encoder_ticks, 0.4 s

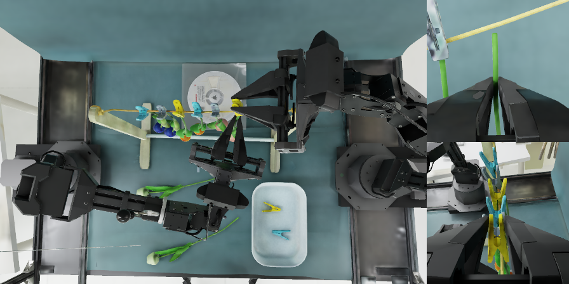R joints -27 -16 -6 35 48 -31, 118 -46 506, 3 94 -33, 100 -5 -6, 13. L joints -11 24 -13 101 89 -99, 107 -45 384, 95 -24 19, -23 -97 -5, 2. Camera 7 -20 975, 10 4 -99, 1 -100 -3
1742,1863,1983,2441,2590,1695,13,1918,2321,1899,3199,3065,923,2

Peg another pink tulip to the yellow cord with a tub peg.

1742,1865,1982,2442,2589,1695,9,1919,2309,1902,3204,3065,923,0
